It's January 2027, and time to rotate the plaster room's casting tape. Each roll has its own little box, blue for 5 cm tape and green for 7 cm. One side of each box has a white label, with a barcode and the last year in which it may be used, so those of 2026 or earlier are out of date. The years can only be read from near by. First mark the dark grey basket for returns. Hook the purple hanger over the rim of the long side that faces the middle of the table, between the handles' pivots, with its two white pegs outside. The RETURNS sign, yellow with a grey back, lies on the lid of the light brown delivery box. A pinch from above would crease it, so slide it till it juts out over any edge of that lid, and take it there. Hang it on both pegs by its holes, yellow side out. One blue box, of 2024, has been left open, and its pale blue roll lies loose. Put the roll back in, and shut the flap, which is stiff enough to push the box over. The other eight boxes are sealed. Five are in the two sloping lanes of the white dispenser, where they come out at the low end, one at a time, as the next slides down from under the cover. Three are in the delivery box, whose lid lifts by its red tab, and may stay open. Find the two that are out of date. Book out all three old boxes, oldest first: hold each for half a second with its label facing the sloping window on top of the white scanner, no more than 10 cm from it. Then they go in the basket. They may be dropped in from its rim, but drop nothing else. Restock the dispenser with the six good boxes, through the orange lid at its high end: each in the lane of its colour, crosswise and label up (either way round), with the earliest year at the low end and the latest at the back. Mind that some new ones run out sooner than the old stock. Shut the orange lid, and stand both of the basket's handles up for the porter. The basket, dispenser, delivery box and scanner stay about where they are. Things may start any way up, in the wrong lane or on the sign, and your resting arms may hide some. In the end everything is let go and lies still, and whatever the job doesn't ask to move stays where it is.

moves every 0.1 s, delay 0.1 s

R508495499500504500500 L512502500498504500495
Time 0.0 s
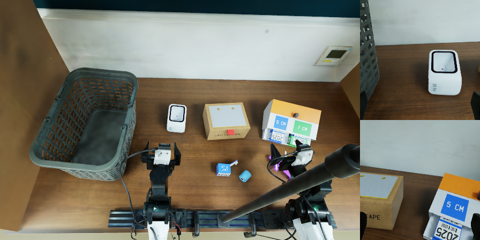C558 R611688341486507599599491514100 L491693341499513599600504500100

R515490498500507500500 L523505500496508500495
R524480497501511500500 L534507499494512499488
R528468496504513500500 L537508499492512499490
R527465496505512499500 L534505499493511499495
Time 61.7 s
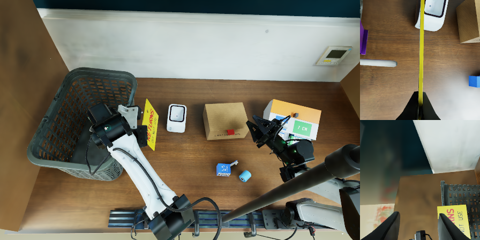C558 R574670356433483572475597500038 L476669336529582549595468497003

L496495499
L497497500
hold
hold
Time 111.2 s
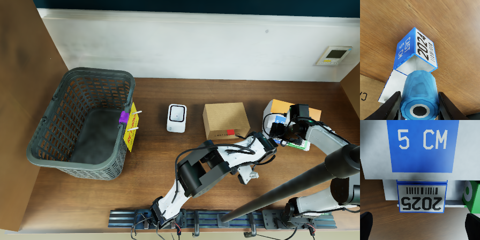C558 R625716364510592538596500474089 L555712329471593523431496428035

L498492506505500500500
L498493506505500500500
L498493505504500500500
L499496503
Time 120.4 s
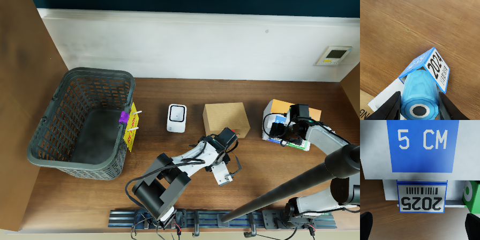C558 R625716364510592538596500474089 L549717329528595514412531463035

L505500501497505508500
L506500502498505508500
L505500502499505508500
L504501502499505508500
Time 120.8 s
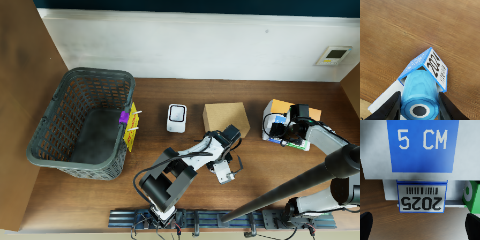C558 R625716364510592538596500474089 L550717330521597508409523466035

L503501503499504509500
L503502503499504509500
L503502503500504509500
L503503503500504508500
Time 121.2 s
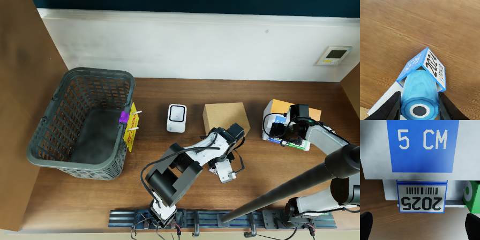C558 R625716364510592538596500474089 L551718330515599504407515468035

L503503503499504508500
L503503503499504509500
L503503503500503507500
L503502502501503505500
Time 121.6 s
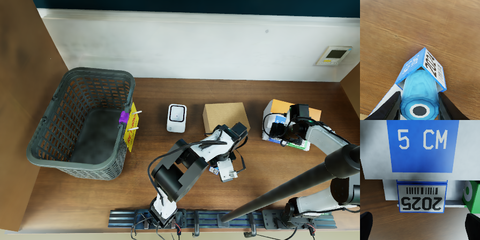C558 R625716364510592538596500474089 L551718330509600501405509470035

L501501501501502504500
L501501501501502503500
L502501501501502503500
L501501501501502503500
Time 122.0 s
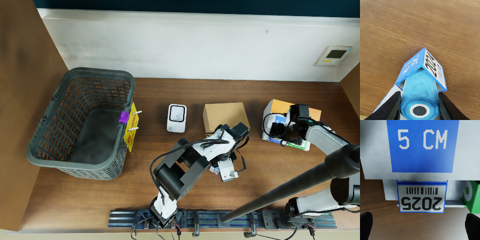C558 R625716364510592538596500474089 L552718330507600501405507471035

hold
hold
hold
hold
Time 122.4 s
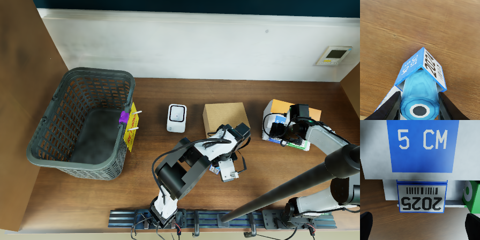C558 R625716364510592538596500474089 L552719330505600502404505472035

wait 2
L501503500
L501506500499500501500
L501508500499500502500
L501509500499500503500
L501505501
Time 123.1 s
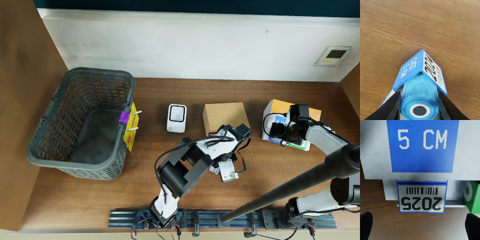C558 R625716364510592538596500474089 L552721330503600500404503473035

L501502501
hold
hold
L501500501500499499514
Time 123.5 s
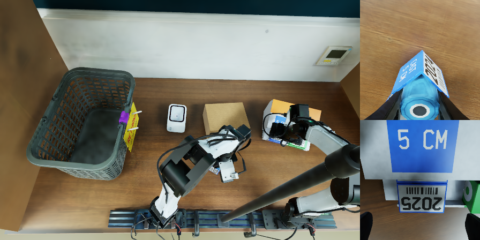C558 R625716364510592538596500474089 L552722330501600500404501473035

L501500501500499499513
L501500501500499499508
L500500501
hold
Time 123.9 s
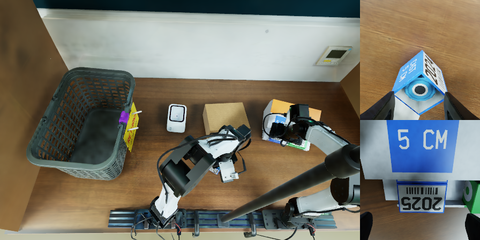C558 R625716364510592538596500474089 L552722330501600500404501473047

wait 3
L500492499
L500485499
L501478500
L503473501
L503468501
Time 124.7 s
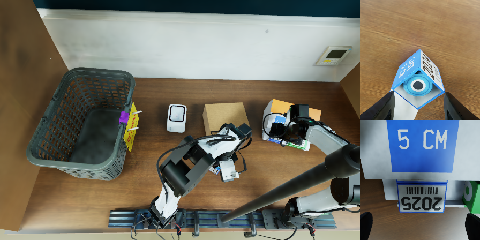C558 R625716364510592538596500474089 L551719330499600499404499473047

L503463502502499497500
L503461502503499497500
L503462502503499496500
L502473501502499497500
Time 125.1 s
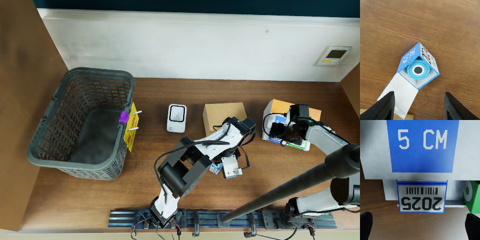C558 R625716364510592538596500474089 L551711330499600498404498473047

L502483501502499497500
L501490500501499497500
L500492499
L500492499
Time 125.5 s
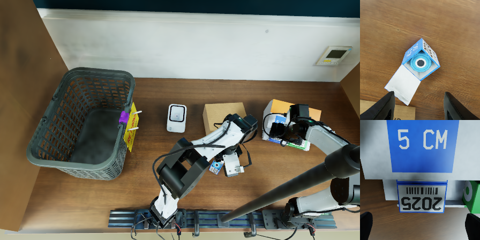C558 R625716364510592538596500474089 L552706331500600499404500473047

L500492498
L501493498
L501495498
hold
hold
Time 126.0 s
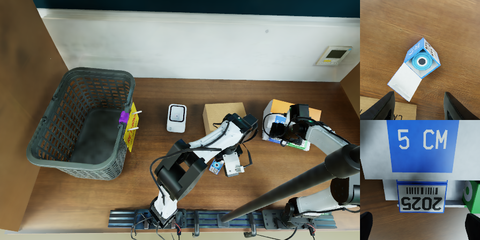C558 R625716364510592538596500474089 L552704330502600500404502473047

hold
hold
L500500502501492501500
L501500503500484501500
L501501504500477502506
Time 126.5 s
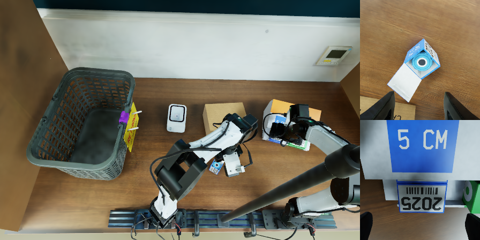C558 R625716364510592538596500474089 L552704330502600500404502471047

L501503505500474502506
L501506505500472503505
L500508505499471504500
L500510506499471504500
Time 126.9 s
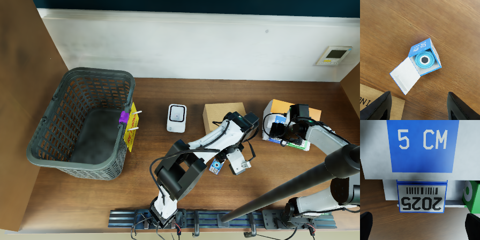C558 R625716364510592538596500474089 L553702331503600501415503447054

L500512506498471505500
L499512506498471505506
L500511507499470505506
L499511507499470505506
